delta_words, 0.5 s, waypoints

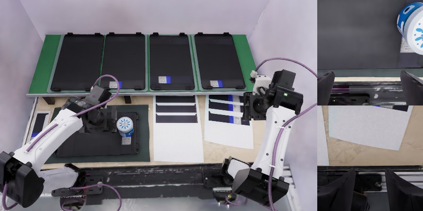R 368 740 381, -1 90 43, 100 0 4, 41. L -207 841 363, -1 95 32, 100 0 4, 89. Camera 963, 3 87 50, 100 -3 0

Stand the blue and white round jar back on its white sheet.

R right 0 close 1 L right 87 down 5 away 2 tipaway 11 open 1
